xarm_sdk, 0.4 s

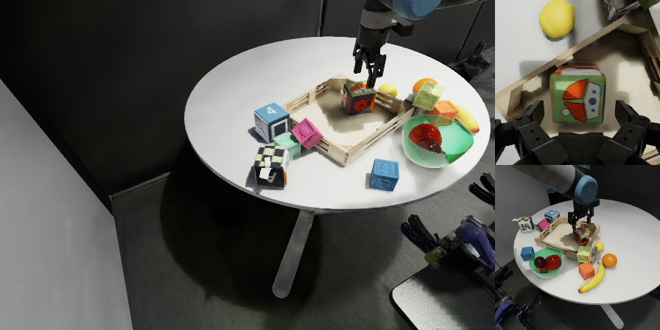R 682 -67 114, 0 0 -100, -95 32 0, 85. Camera 134 537 561, 65 -24 -72, -43 -90 -10
arm.set_servo_cartesian([681.8, -67.3, 114.1, -180.0, -0.1, -108.5])
arm.set_gripper_position(846)

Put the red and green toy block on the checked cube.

arm.set_servo_cartesian([683.2, -67.1, 91.4, -180.0, -0.1, -108.4])
arm.set_gripper_position(848)
